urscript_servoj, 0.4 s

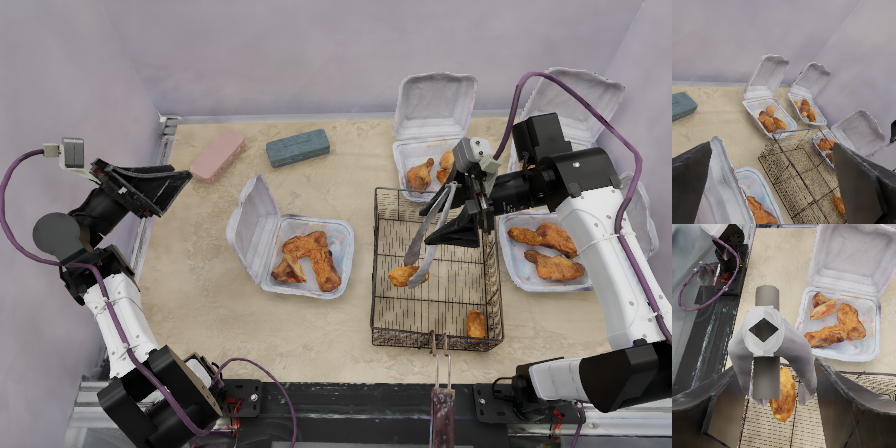R joints 12 78 87 -74 -75 -61, 210 -99 345, -11 96 -25, 99 10 -5, 49. L joints 39 61 43 46 74 -63, 292 316 377, 80 -59 13, -54 -62 57, 87. Camera -157 3 986, 50 6 -87, 3 -100 -5
servoj([0.2103, 1.3678, 1.5193, -1.2860, -1.3011, -1.0730]) # right
rq_move(112) # right
servoj([0.6803, 1.0599, 0.7561, 0.7994, 1.2894, -1.0936]) # left
rq_move(3) # left

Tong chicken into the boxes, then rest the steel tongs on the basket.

servoj([0.1155, 1.4285, 1.5633, -1.0287, -1.2456, -0.8458]) # right
rq_move(183) # right
rq_move(0) # left
